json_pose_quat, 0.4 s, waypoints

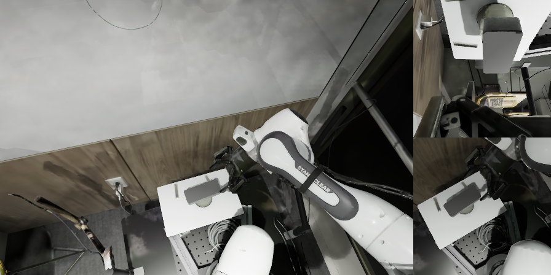R 304 -44 211, -11 70 -71, -99 -10 5, 87. Camera 15 69 1047, 48 -13 -87, -27 -96 0
{"arm": {"position": [0.304, -0.044, 0.211], "rotation": [0.240, -0.678, 0.627, 0.300], "gripper": 0.087}}

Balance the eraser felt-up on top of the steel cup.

{"arm": {"position": [0.305, -0.043, 0.213], "rotation": [0.243, -0.671, 0.630, 0.307], "gripper": 0.088}}
